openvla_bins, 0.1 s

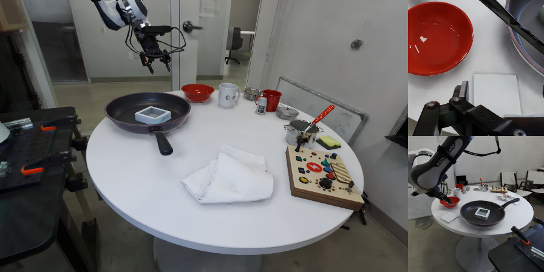R -192 -294 930, 42 91 5, -68 35 -64, 88. Camera 368, 6 -85 -52

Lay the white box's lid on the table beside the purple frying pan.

128 128 128 128 128 128 255
